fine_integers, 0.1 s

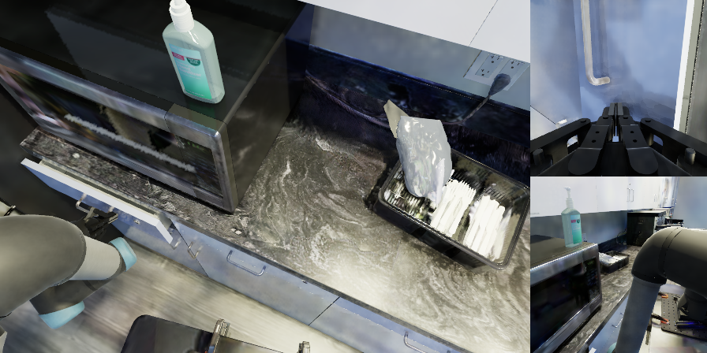R 418 478 90, 74 -16 -65, 63 -13 76, 1. Camera 158 -32 984, 48 11 -87, 23 -97 0
41767,47787,9025,18460,15006,6907,115

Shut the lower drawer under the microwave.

44334,47309,9121,18471,14965,6948,22
